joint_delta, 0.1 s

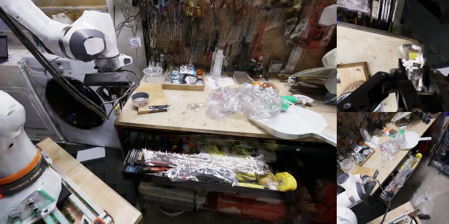R joints 13 -21 -14 -162 -8 142 -32, 355 5 65, -1 1 -100, -61 79 1, 25. Camera 22 -509 453, 64 48 -59, 59 -81 -2

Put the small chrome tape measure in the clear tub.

R515502520616519390521475
